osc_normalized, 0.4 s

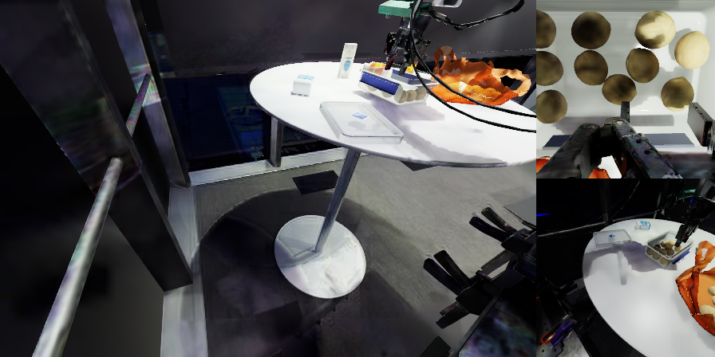R 727 -274 68, 4 -2 -100, 98 -19 4, 56. Camera 300 522 226, 63 -44 -64, -54 -84 4

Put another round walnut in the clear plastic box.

[-0.138, -0.130, 0.527, 0.001, -0.052, -0.162, -0.29]
